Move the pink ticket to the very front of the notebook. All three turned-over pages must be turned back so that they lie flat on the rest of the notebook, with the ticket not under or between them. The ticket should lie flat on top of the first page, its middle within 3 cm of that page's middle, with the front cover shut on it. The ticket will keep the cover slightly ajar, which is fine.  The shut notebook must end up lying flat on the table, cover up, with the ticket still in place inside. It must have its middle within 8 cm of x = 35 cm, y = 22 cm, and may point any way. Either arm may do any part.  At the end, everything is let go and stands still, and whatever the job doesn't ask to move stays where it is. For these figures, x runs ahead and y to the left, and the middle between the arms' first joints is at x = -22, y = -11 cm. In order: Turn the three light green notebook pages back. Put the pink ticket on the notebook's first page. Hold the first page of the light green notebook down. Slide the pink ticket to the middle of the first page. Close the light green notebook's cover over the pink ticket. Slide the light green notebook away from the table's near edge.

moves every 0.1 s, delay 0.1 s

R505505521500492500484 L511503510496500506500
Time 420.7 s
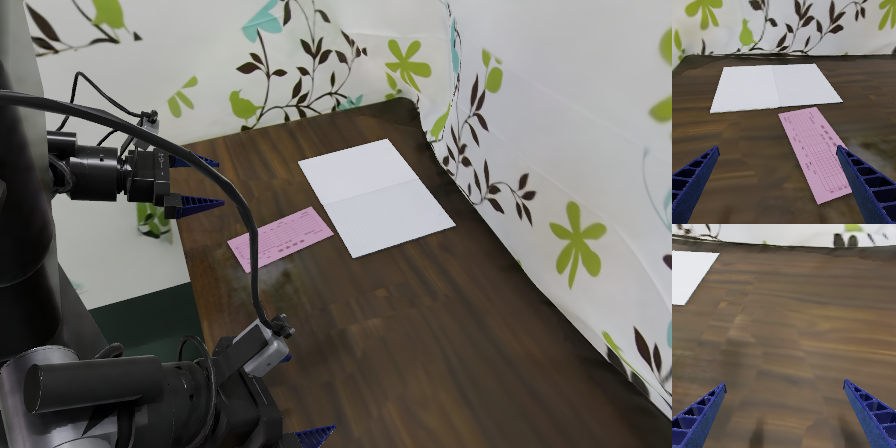C546 R492649324570556545553501415104e393588259 L450651421594525524525498403104e334590392

R510510543500484500484 L523506520493500512500
R513511554500480499474 L531501526493500512500
R513511553499480499482 L530501525492500512500
R514511552499481500474 L530502525492500513500
R515511552500481500483 L530502526492500513500
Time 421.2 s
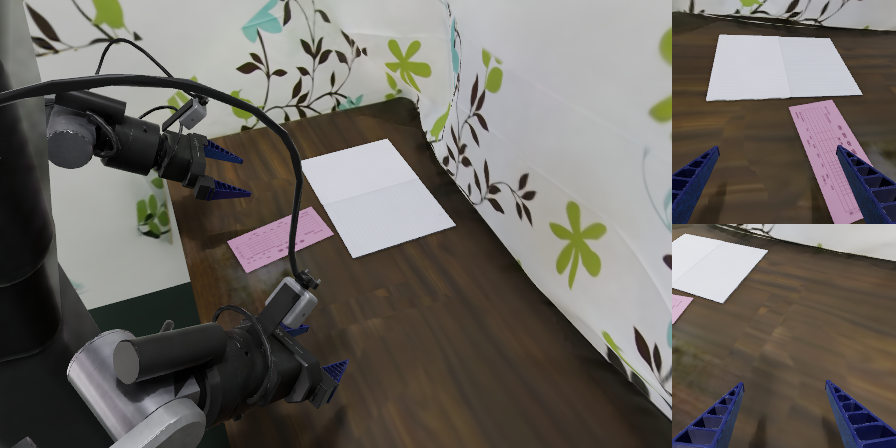C546 R498654345555556562575501433069e415599256 L461655431585548519527490404104e342598401

R516511552500480499474 L531501526492500513500
R517512550499480499482 L531502526493500513500
R520511549499481499474 L530503526493500513500
R522511548499481499483 L529504526492500513500
R524511547499481499476 L530504528492500513500
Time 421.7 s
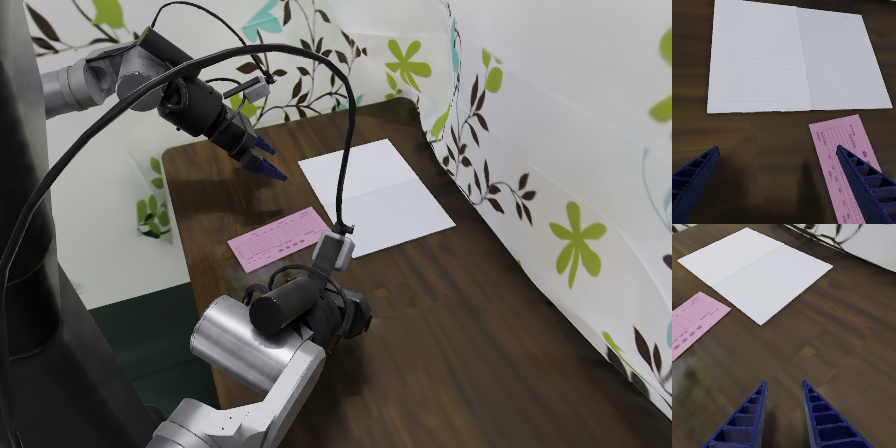C546 R506659371530556577593501463028e451604263 L475658442570571509530482406104e364608421

R526512546498481499484 L529505528492500514500
R523514544498483499489 L528506526493499513500
R521515542499486499500 L526506524493499512500
R509516537499492500495 L520512517494500509500
R504516530 L515515515497500506500
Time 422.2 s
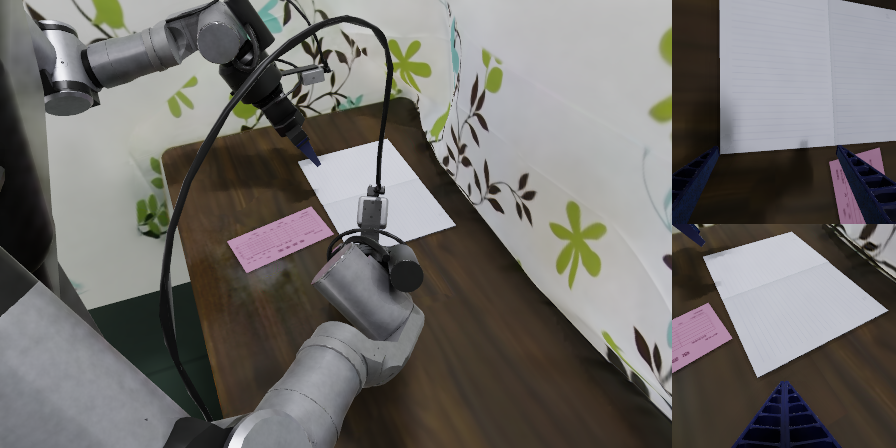C546 R515665395506557582600500492001e479599284 L489662454553585498535477409104e391605438

R497514523 L509517509498500504500
R497511518 L508513506498500502500
R499507512 L505510503
R498505509 L504506503499500501500
R500502505 L502503500
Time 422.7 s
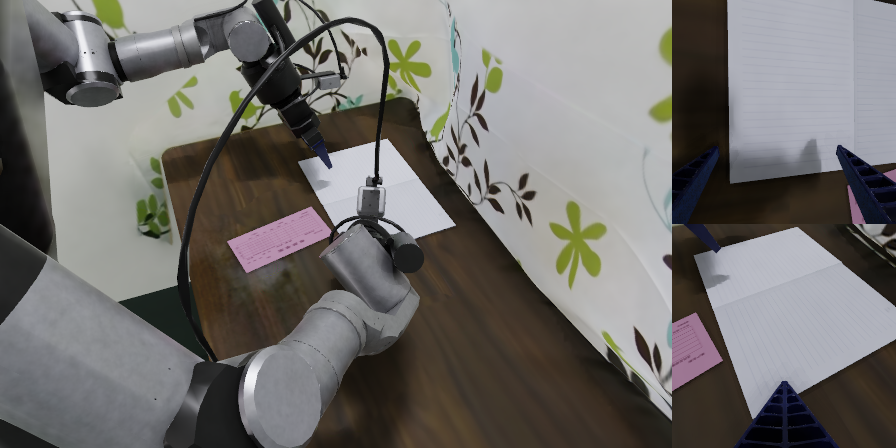C546 R515671404505557582600500493000e479600296 L493668459548588496537476410104e400603440

R500500502
hold
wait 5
R500505500 L500505500
R499509500 L499510499501499501500
R499509500 L498510498
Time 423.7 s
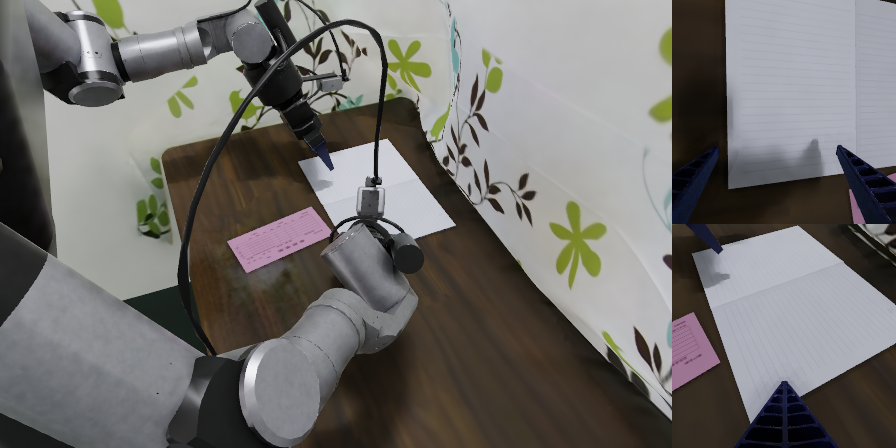C546 R515672405505557582600500494000e479601298 L493669459548588496537476410104e401602440

R500507499 L499507498
R501505499 L500505499
R500504500 L500504498
R500505499 L501502497
R499506498 L501501496
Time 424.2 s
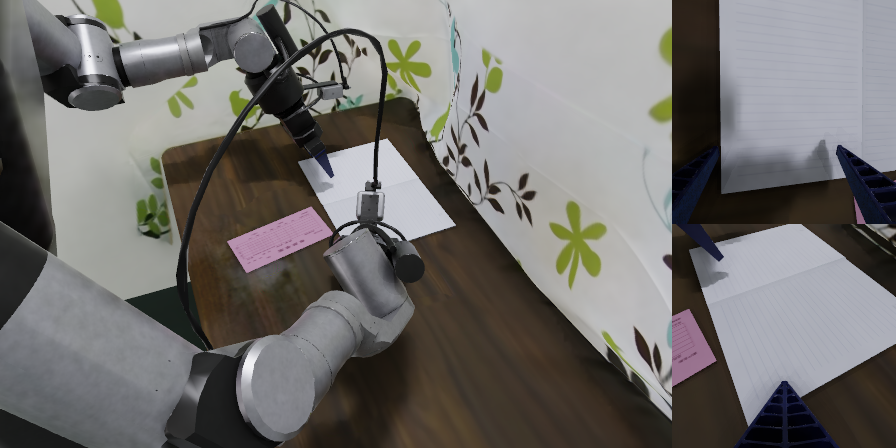C546 R515674406505557582600500494000e477601300 L493672457547588496537476410104e402603439

R499506497 L502501495
R499507497 L501501495
R499506497 L501501495
R498506496e503497500 L501500495
R498506496 L501498496
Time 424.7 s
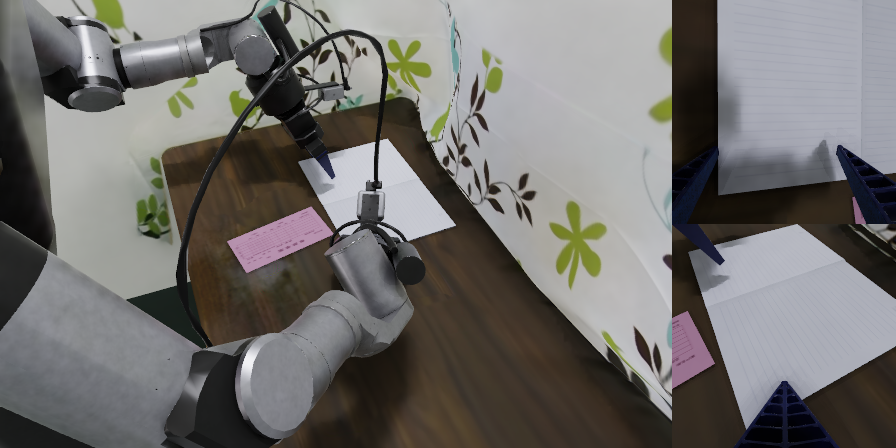C546 R515674406506556583600500493000e477602300 L494672457547588497538477410104e402604438

R498506496 L501496496
R498506496 L501493496
R498506496 L501490496
R498506496 L502484495497500498500
R498506496 L502479494495500498500
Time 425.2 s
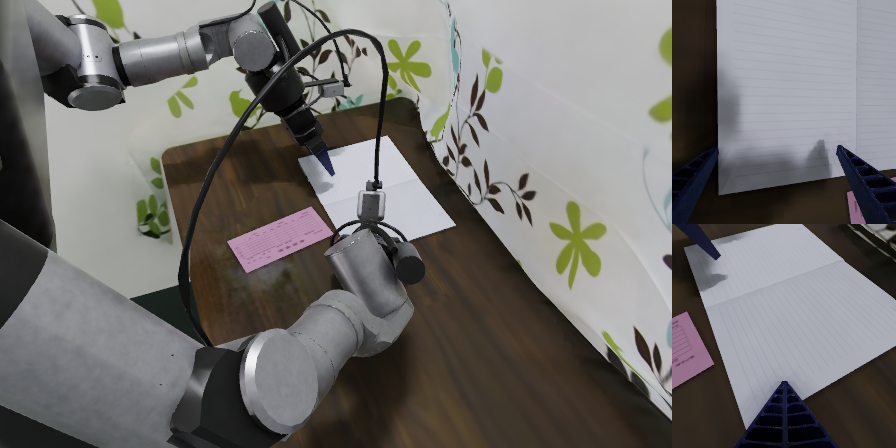C546 R515674406506556583600500493000e478601300 L494669457547588497538477410104e402603439

R498506496 L504473491495501498500
R497506496 L505470489495501498500
R497506496 L507467485494501497500
R497506496 L508465482493501496500
R497500496 L509467482495500497500
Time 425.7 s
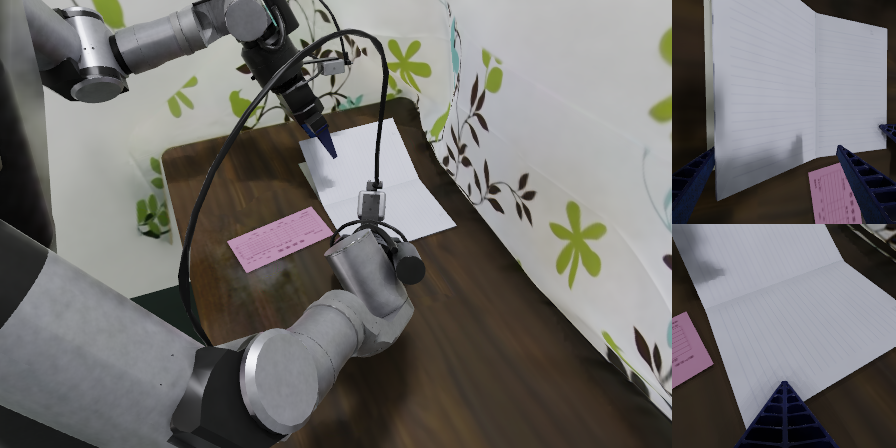C546 R515674406506556583600500493000e478601300 L495656451550586488536467413104e401601441

R497494496 L509469483497499498500
R498494498 L507480488
R504488489 L507484487
R510483478 L508483482501500501500
R513484475 L509482479
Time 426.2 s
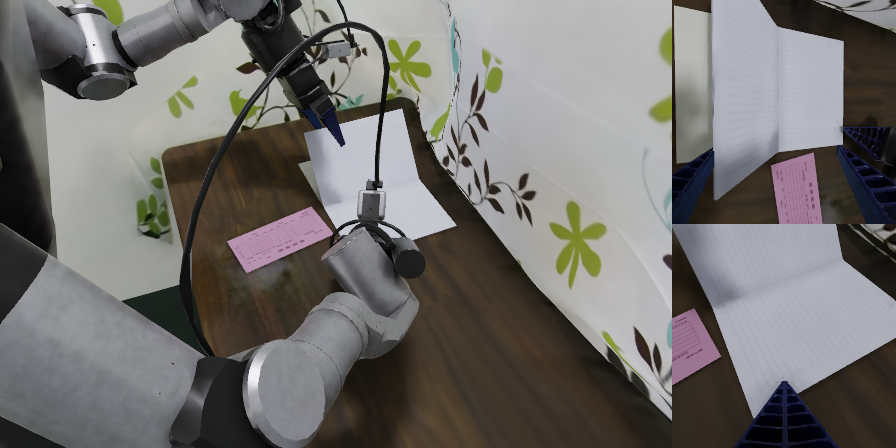C546 R516671402505558581600500494000e480599295 L499644443552584485537463415104e404600442

R511486476501501500500 L510486476504501501500
R513488472501503500500 L511490473507500503500
R513490473501504500500 L512490472506501502500
R512489474501505500500 L512494472507501502500
R512489474501505500500 L512499472508501503500
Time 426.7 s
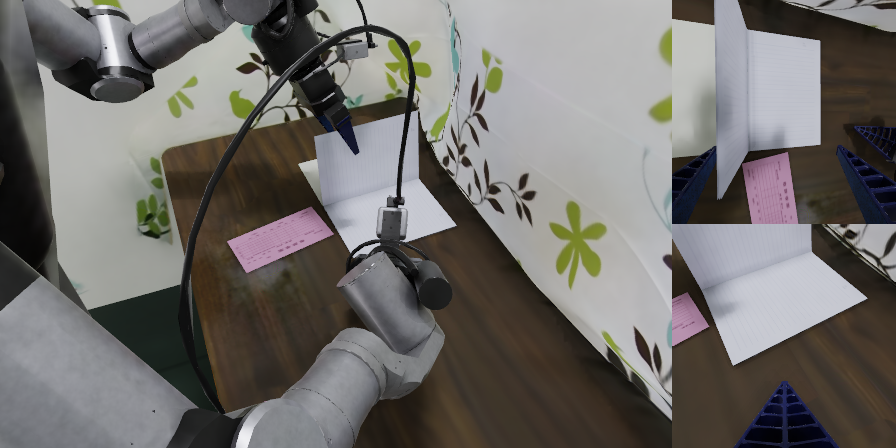C546 R522666387509558581599500489000e481596282 L504639431549587493538472412104e413600439

R513491475500504500500 L512499471507502503500e521492496
R508493487 L506499484504501502500e512491503
R506494490501502500500 L504502490504500501500
R506494489 L505505489504499501500
R508494487501503500500 L505505486503500502500
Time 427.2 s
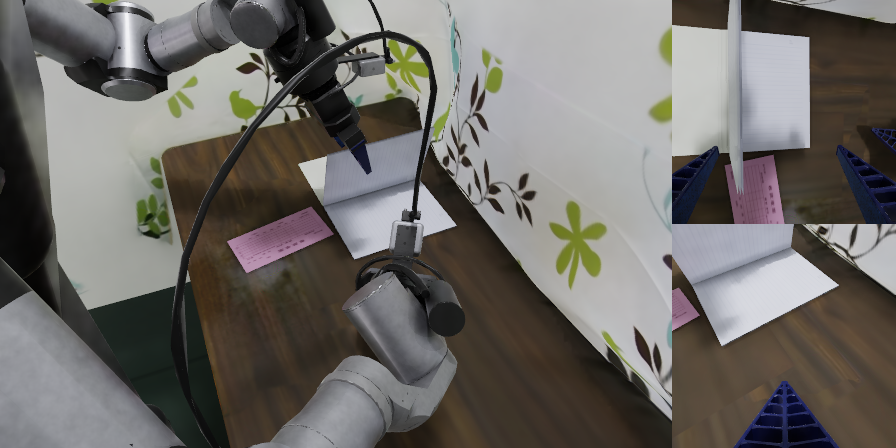C546 R526663378513558581599500484000e480593274 L509639421546589501538481409104e420597436

R506494490 L504503490503500502500
R504496492 L503502493e508493503
R504496494500501499500 L503502494502500501500e506492505
R504496495 L502502498
R503496496 L502502496
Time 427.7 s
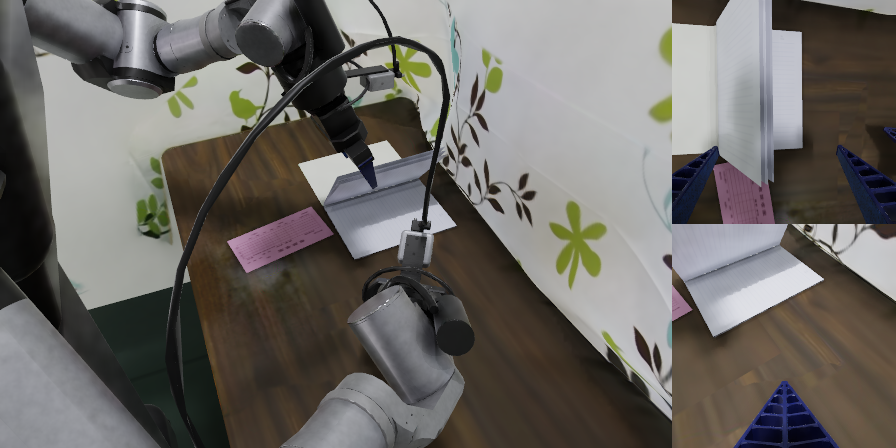C546 R529662373515558580598500482000e480592270 L511640416544590504538486409104e425596435

R502497495501501500500 L502502495502500501500
R503496495 L503501495
R503496498 L502501497e505493504
R502497500 Le502494506
R501498501 L500500503
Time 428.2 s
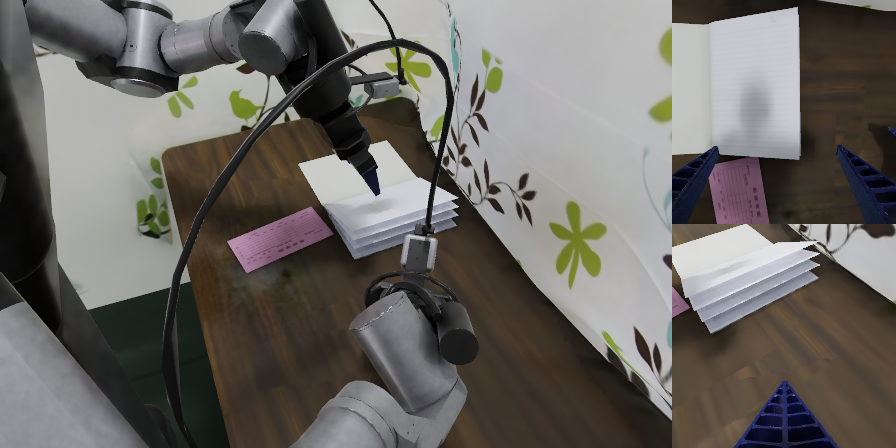C546 R530662371516558580598500481000e479592269 L512641413543590505538487408104e427595434

R501498501 L500499502
R501497501 L500499502
R501497501
R501498501
hold
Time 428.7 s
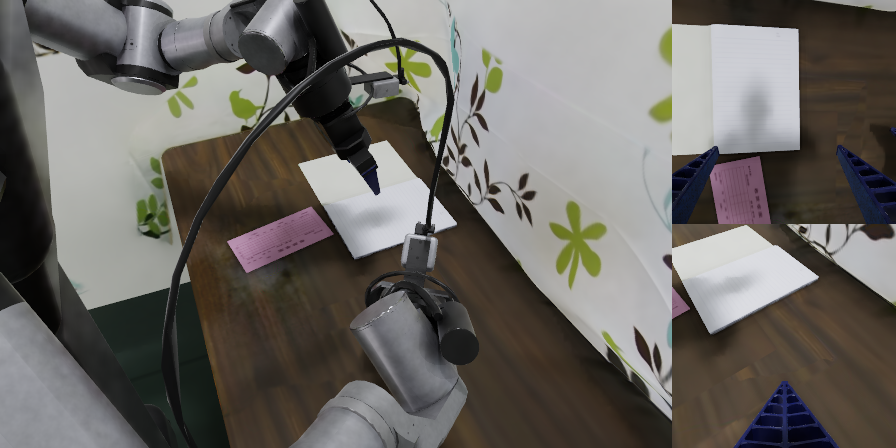C546 R530661371516557580598500481000e479592269 L512641413543590506538488408104e426595435

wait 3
L483510499501498502500
L465520497502496503500
L455526494502496505500
L456525494502497505500
L458525495502497504500e476507508
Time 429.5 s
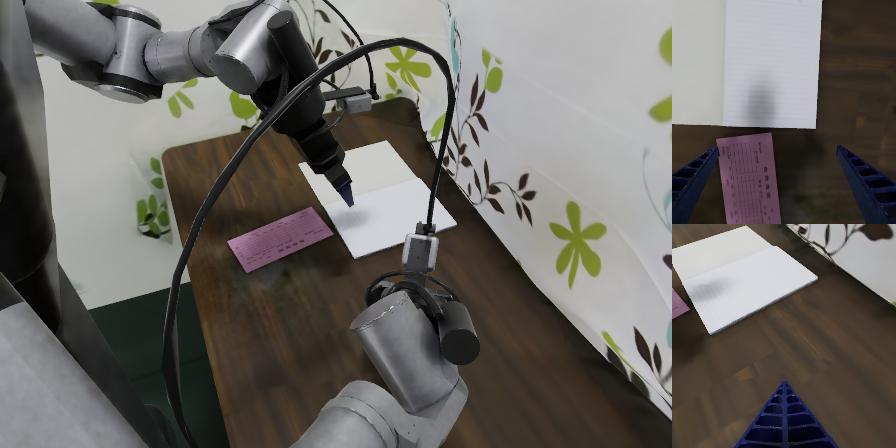C546 R530661371516557580598500481000e479592269 L499648413539592511544492411104e419599436

L457526494502496504500e476505508
L461527494502497504500
L464529494502497504500
L474529497501498503500
L482528497500499503500
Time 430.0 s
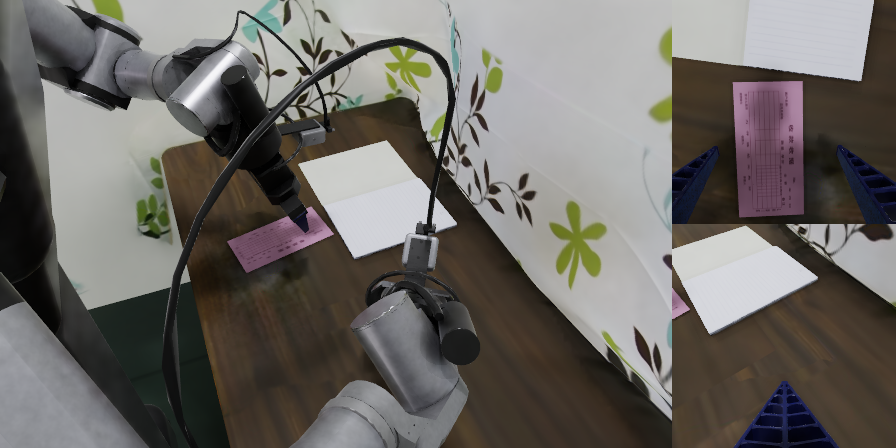C546 R530661371516557580598500481000e479592269 L480661411532593517550498414104e408603437

L489523499e495501501
L492519498501499501500e497500501
L495513499
L496509498
L498505498
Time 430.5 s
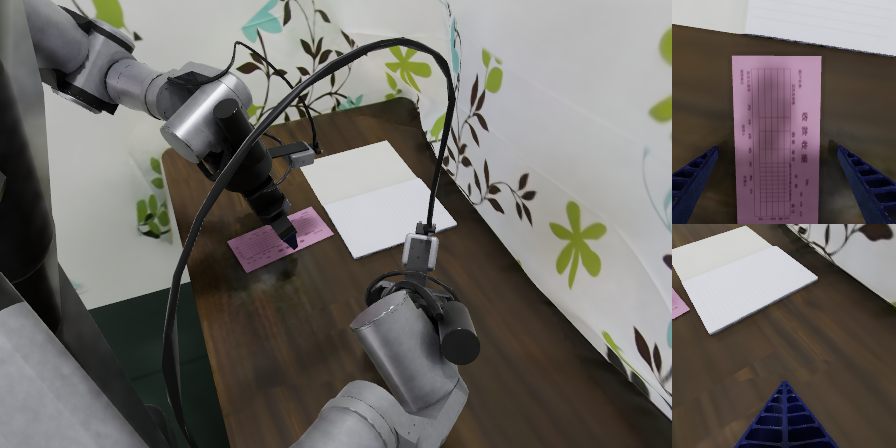C546 R530661371516557580598500481000e479592269 L475670411530594518552500415104e405604437

L499503498
L500501498
L500501498
L499501498
L499501498
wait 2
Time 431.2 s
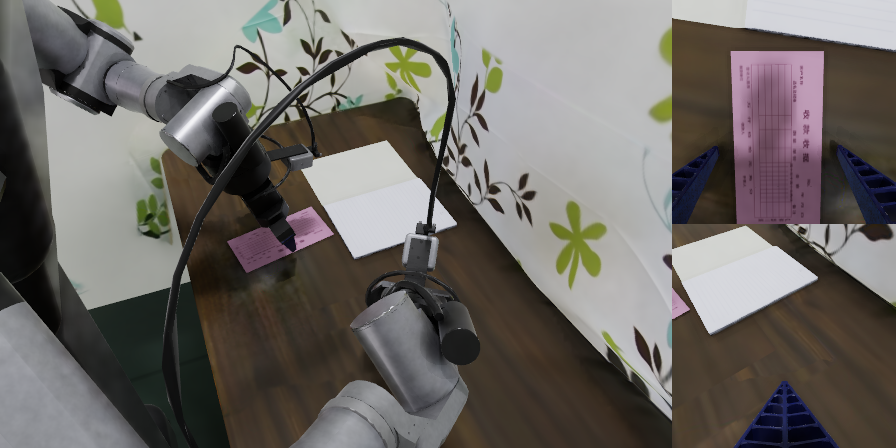C546 R530661371516557580598500481000e479592269 L475671411529594518552500415104e404604437

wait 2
L500503500
L501505501
L500506502
L500505502
L499506501
L499505500
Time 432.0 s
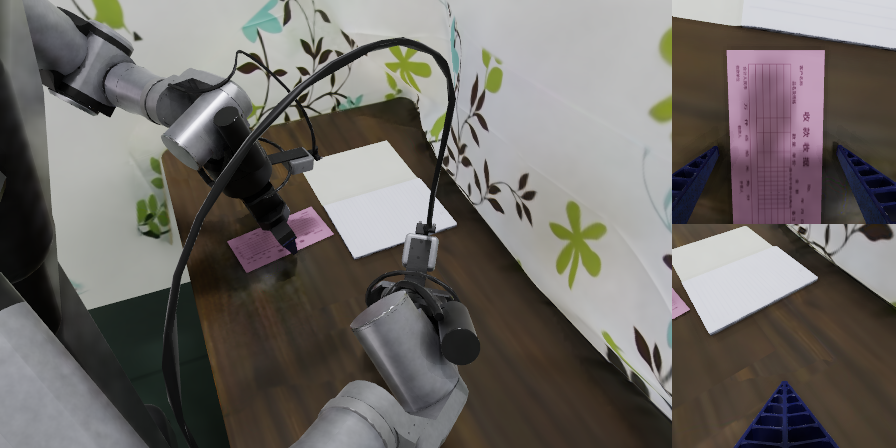C546 R530661371516557580598500481000e479592269 L475673411530594518552500415104e404604437

L499504500
L500503501
L500503501
L499502501e503497503
Le503497503
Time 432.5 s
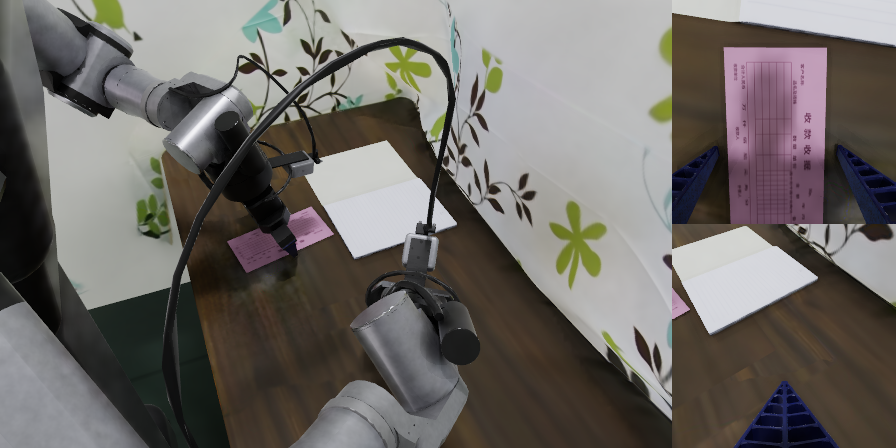C546 R530661371516557580598500481000e479592269 L475675411530594518552500415104e404605436

L500501502
hold
L501501501
L500502501
L500500500
hold
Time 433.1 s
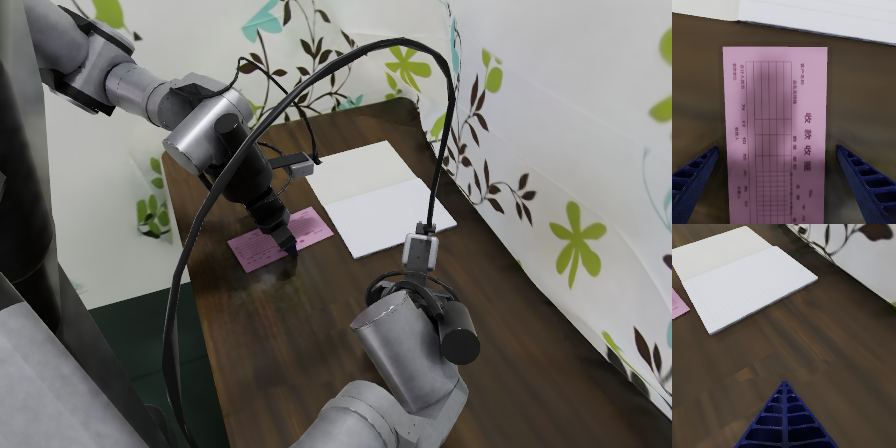C546 R530661371516557580598500481000e479592269 L475675411530594518552500415104e404604437

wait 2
L499501501500500501485
L499502501500500501485
L500502501500500501483
L499501500500500500490
L499501501500500500494
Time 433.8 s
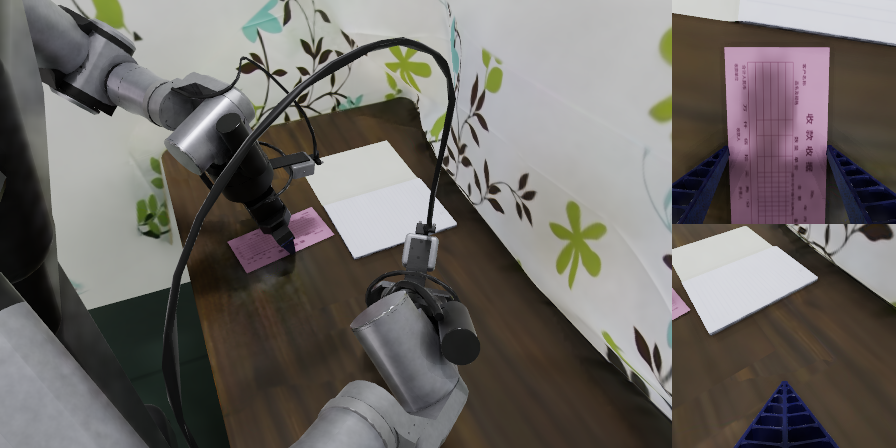C546 R530661371516557580598500481000e479592269 L475675411529594518552500414086e405604437

L498501501
hold
hold
L499501501500500501506
hold
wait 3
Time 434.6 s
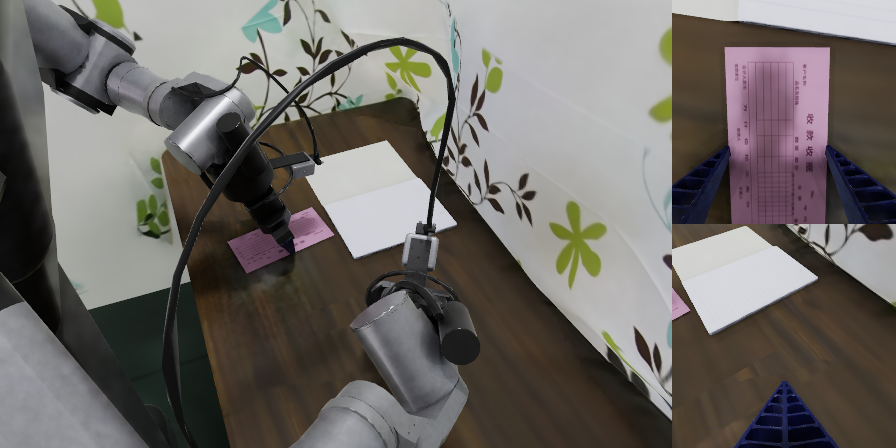C546 R530661371516557580598500481000e479592269 L475675411529594518552500414085e405604437

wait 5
L499498501
L499494501
L500487500
L503481501
L515479504
L527480507
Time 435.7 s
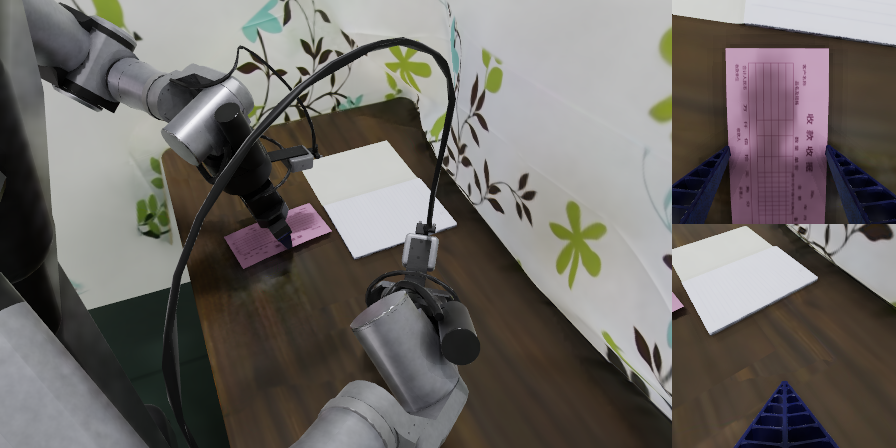C546 R530661371516557580598500481000e479592269 L475671411528594518552501414085e406603438

L536487510501502498500
L537495510501503499500
L526498508
L527498507500502499500
L532499508500503499500
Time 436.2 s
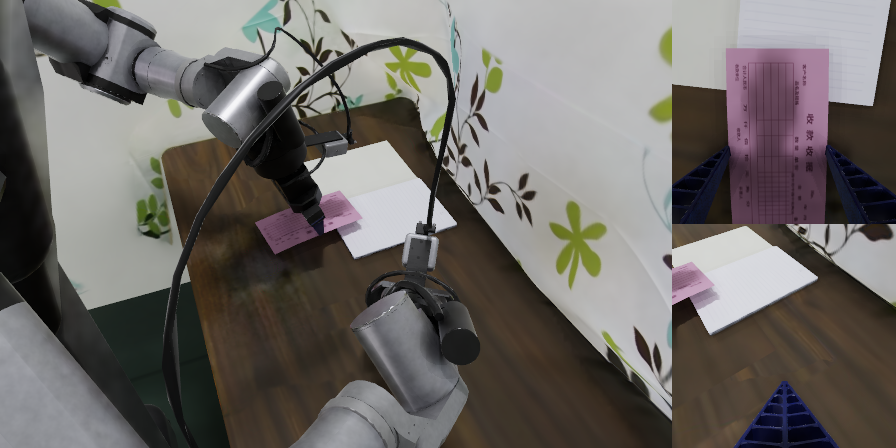C546 R530661371516557580598500481000e479592269 L489667415529594517548501412085e416599437

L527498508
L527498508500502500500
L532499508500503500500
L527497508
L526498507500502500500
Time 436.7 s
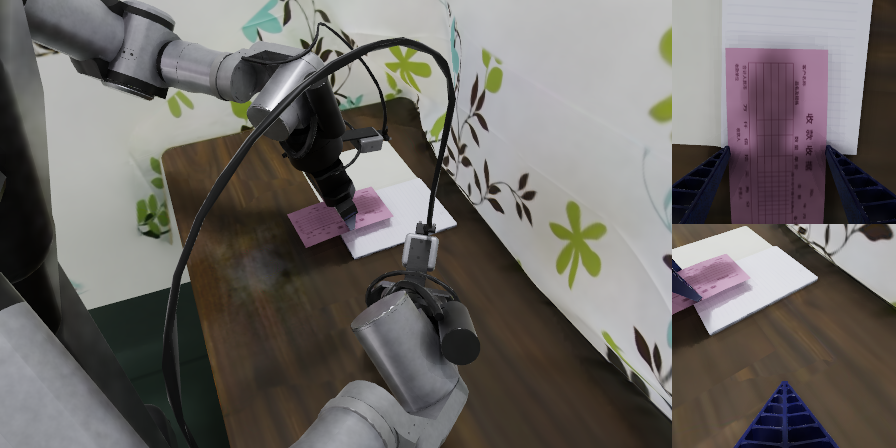C546 R530661371516557580598500481000e479592269 L504667419530594516544501410083e426596434

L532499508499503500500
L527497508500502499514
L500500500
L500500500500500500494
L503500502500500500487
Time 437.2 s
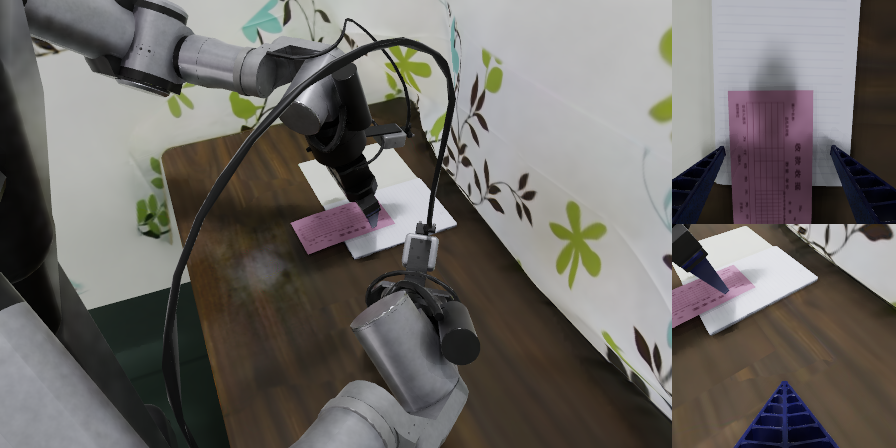C546 R530661371516557580598500481000e479592269 L512667420530594515541501409091e432593431

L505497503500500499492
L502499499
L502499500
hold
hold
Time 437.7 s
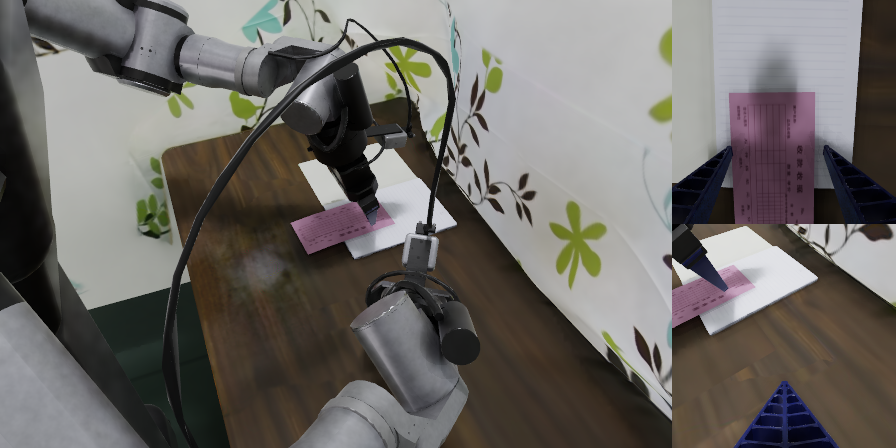C546 R530661371516557580598500481000e479592269 L512667421531594515541501409081e432593431

L499500500500500500520
L496501499500500500520
L494501499500499500511
L493502500
L494502499
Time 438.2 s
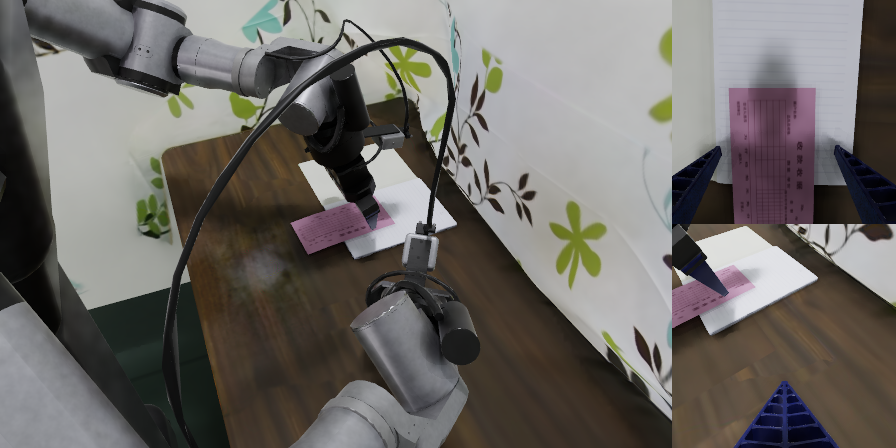C546 R530661371516557580598500481000e479592269 L511668421531594514542500409100e431593432

L493502499
L493502499
L494502500500500499500
L495503500
L495503499
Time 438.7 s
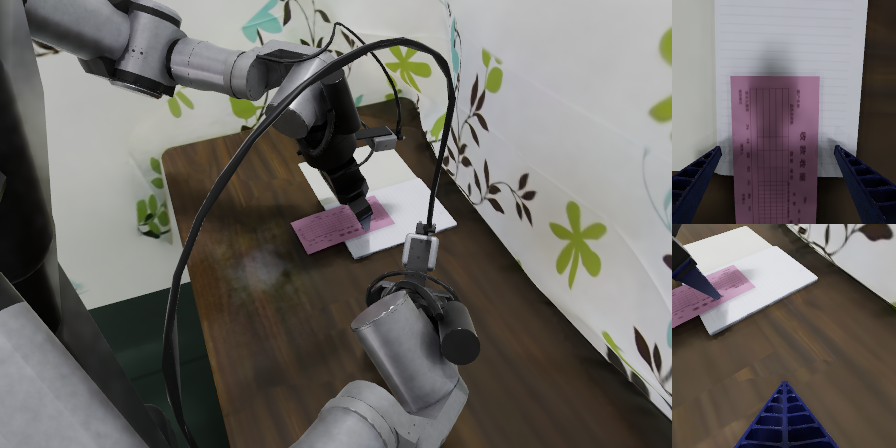C546 R530661371516557580598500481000e479592269 L508668420531594514542500409100e428595433

L495503497
L495503498
L494504498
L495503499
L496504499
